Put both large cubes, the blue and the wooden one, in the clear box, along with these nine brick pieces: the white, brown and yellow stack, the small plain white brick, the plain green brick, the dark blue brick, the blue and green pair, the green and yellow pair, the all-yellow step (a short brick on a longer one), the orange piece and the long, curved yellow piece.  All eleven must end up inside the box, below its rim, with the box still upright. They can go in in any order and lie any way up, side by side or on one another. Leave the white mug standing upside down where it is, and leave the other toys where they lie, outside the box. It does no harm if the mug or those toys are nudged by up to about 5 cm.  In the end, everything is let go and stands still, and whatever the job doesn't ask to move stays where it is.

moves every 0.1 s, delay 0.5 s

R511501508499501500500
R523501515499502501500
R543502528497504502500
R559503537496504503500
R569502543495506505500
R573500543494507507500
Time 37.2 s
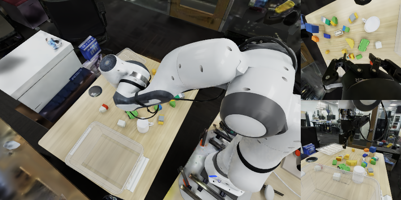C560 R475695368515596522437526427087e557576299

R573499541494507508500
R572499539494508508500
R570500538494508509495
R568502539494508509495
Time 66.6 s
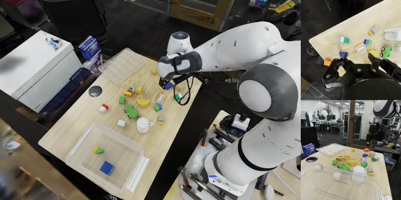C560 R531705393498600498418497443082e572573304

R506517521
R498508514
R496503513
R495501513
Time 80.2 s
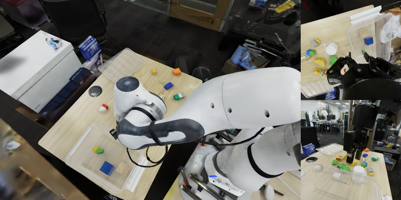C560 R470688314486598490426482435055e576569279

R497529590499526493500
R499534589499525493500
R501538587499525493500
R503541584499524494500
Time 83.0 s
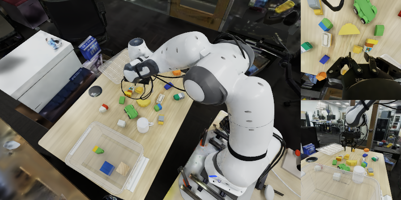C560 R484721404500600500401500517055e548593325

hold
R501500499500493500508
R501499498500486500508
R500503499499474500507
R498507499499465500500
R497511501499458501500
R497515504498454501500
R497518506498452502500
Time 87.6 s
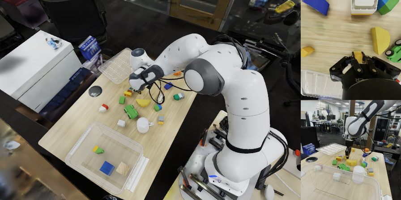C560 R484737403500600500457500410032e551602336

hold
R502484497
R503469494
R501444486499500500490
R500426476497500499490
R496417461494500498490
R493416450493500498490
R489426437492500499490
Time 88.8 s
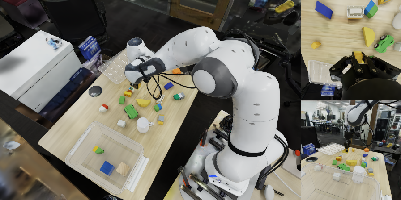C560 R480716400498600499457498410032e554592328

R477477415491503498490
R477483415491503497490
R476487415491503497490
R475492416492504497490
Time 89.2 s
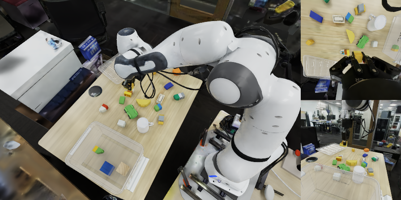C560 R471696381497600491459490409032e558582316

R475495416492504497490
R474501417492504497490
R472505418492504498490
R467513421493504498490
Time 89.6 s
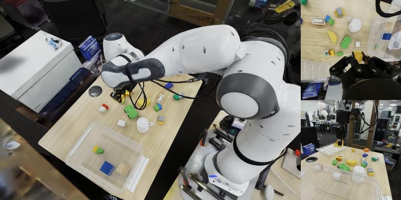C560 R461689356496598482459481411032e558579308

R460521424493504499490
R458537429494504499490
R457549433494504499490
R463565444495504499490
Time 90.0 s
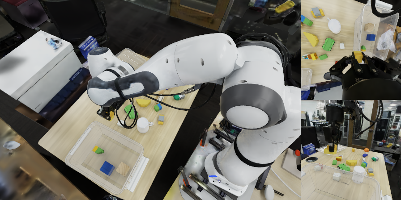C560 R450688330495596473458474413032e555578303

R468575454496503499490
R476580467497503499490
R481581476499502498490
R485568485
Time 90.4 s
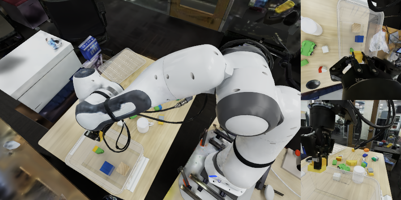C560 R440693306495595468457469415032e549580302

R487554490
R488537493
R489525495
R495515498
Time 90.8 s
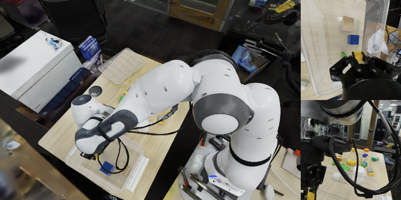C560 R433713290494593464456465417032e538589305

R500509499
R501506500502502499514
R501505501502502499512
R501505500502502499512
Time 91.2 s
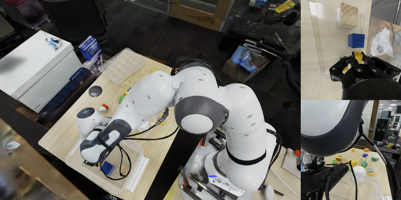C560 R432729286495593463456464417032e530597308

R502505500502502499507
R502505500
R502505500
R502504500
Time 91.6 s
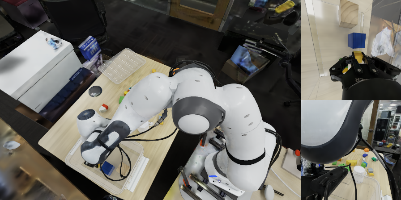C560 R432731286495593463456464418035e529599308

R501503499
hold
hold
hold
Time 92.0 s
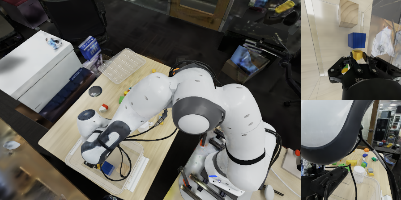C560 R432731286495593463455465418044e529599308

hold
hold
hold
hold
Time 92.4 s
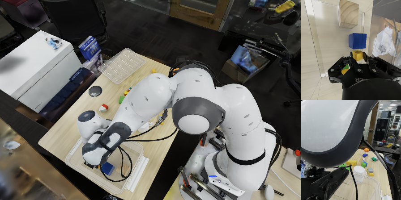C560 R432732286495593464454466418044e529599308

R504487506
R508473511
R510448520501499500500
R513424527502498499500
R519408533504496498508
R523400535506495498508
R529407542508494498514
R535416548509493498508
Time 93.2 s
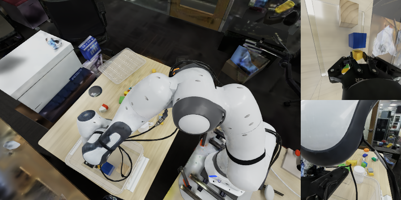C560 R432730287494593465454466418044e530597308

R542437560510492497509
R547455570511492497500
R547480577511491497500
R545498578511491497500
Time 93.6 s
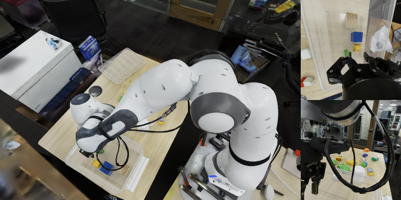C560 R433708297495595470455470416053e540588305

R537524571510492497500
R528543563509492498500
R518563544508492500500
R512577529507493500500
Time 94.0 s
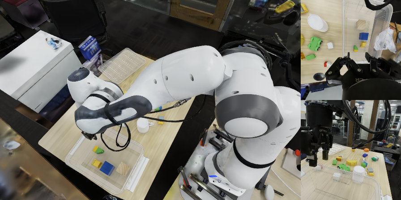C560 R441690316497598481458481411063e550579301

R507573514505494500500
R503562506504495500500
R503536500503497500500
R505514498
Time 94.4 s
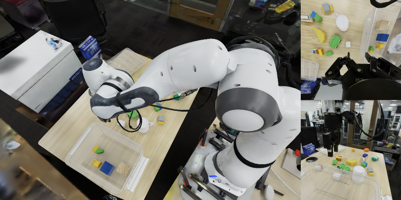C560 R452697339500600493463494407063e552580304

R505499499
R504492501
R504491502
R504491502
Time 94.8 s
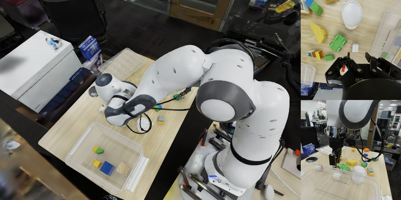C560 R455720344501600498468499405063e546586311

R504491502
R504492502
R504494501
R503496500
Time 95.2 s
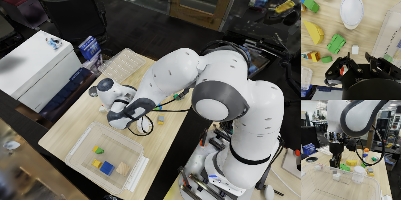C560 R455723343501600499469499405063e544587312

R502499499
hold
hold
hold
hold
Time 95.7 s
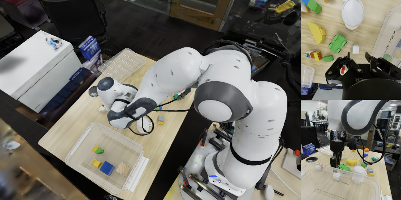C560 R456721344500600500469500405063e545586310

hold
hold
hold
hold
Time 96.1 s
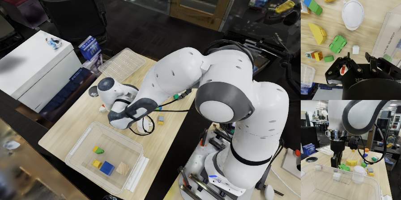C560 R457721344501600501469501405063e545586310

hold
R494516502497500501500
R490532504495500501500
R490543504497500501500
R488549505500500501500
R489542505
R489533504
R493519502
R498510501
R498504502
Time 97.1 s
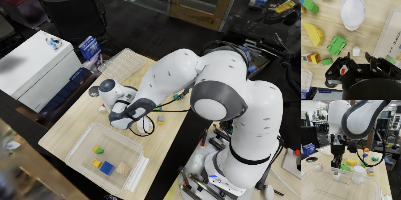C560 R457728344501600498468499405063e543589312

R498502503
R499502502
R499502502
R499502502
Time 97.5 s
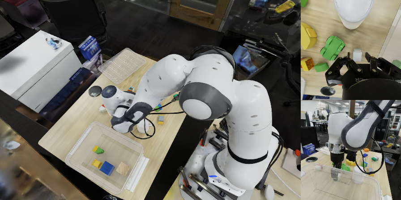C560 R457737343502600498468499405063e539593315

R499502502
R499502502
R500502501
R500502500
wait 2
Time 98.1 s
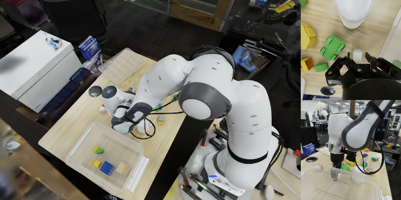C560 R456737344501600499468499405063e538594315

hold
hold
R499500501500500500460
R499500501500500500460
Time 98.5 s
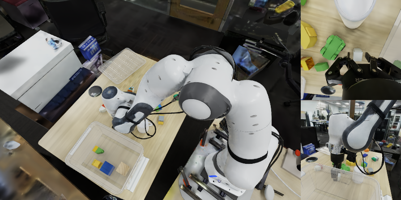C560 R456737344501600500469500405063e538594315

R499500501500500500460
R499500501500500500460
R499500501500500500460
R499500501500500500467
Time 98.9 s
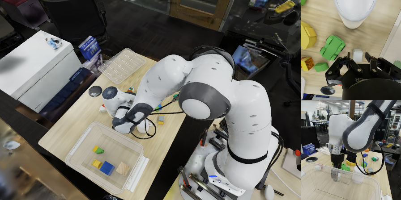C560 R457738344501600500469500405062e538594315

R499500501500500500467
R499500501500500500467
hold
hold
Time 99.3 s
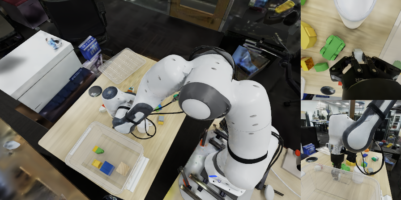C560 R456738344501600500469500405032e538594315

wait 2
R502485499
R506471497
R507445495
R509423492
R513407485498493498490
R516400480497486498490
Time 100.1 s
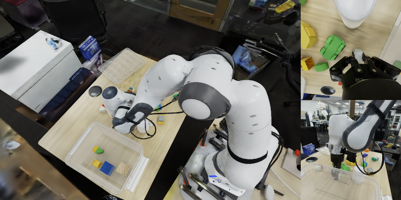C560 R456738344500600500469500405032e539593315

R520402470496476498490
R523407463496470498490
R526420447495463498490
R528432435495459498490
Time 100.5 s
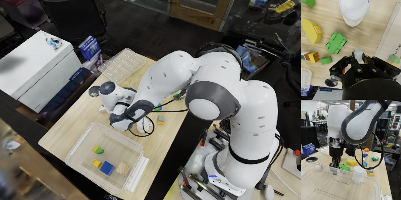C560 R454726345499600501468501405032e543589312

R530455421495455498490
R532473413495453497490
R525503414495452497490
R516525419495452497490
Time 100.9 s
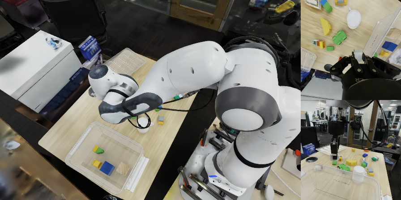C560 R454697340499600499490499401032e554578302

R514552439495454496490
R511570457495456497490
R509585477495461497490
R508592487495464497490
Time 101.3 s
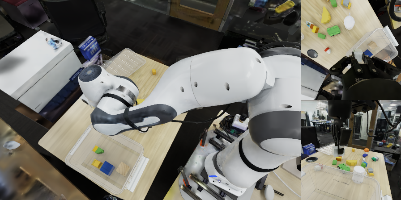C560 R457683319501600496533496406032e562572290

R507589492496474498490
R506583493496482499490
R505565494497489500490
R504549494498493500490
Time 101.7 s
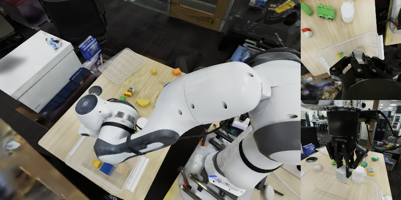C560 R460696301507600496571492430032e559574289

R503532495499495501490
R501520496500497501490
R505510496
R509503496
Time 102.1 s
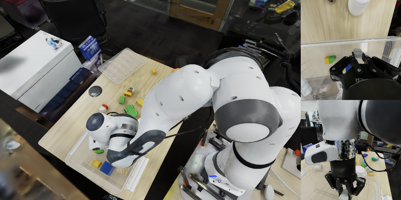C560 R463722299511599495585488449032e547581299

R509500496501499500514
R508499497501499500512
R507498498501499500512
R506497498501499501507
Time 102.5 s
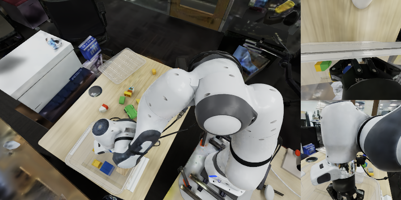C560 R464734298511599494587487453032e541587304

R506497498
R506497498
R506497499
R505496500
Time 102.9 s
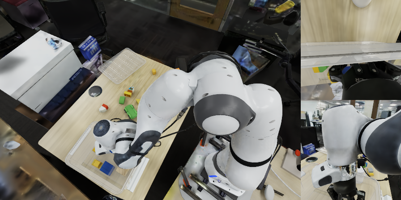C560 R464735298511599493587487453041e540587304

R503496501
R502496501
R501498500
hold
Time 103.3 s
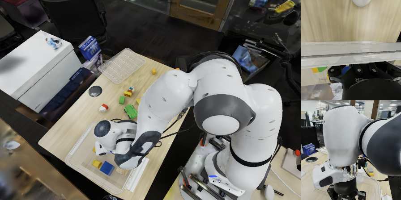C560 R465735297511599493588487453044e540587304

hold
hold
hold
hold
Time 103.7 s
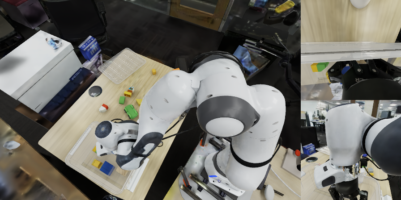C560 R466734297511599495588488454044e541586303

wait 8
R500488500
R502474500
R500449503
R499426506
R502410514502497499511
R503403519503497499511
R506413534503496499522
